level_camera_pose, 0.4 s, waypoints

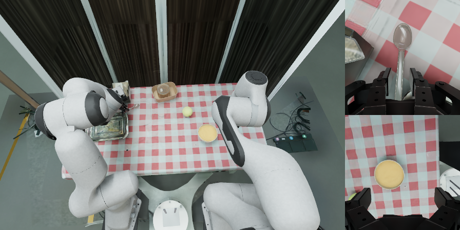R 261 837 419, -2 100 2, -5 2 -100, 85. L -297 1122 657, 30 93 21, 52 3 -86, 26. Camera 1160, 0 88 48, 100 0 0
R565709355498600502495502400085 L426780414530593521552503414026

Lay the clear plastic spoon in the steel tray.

L426784415530593521550503413026
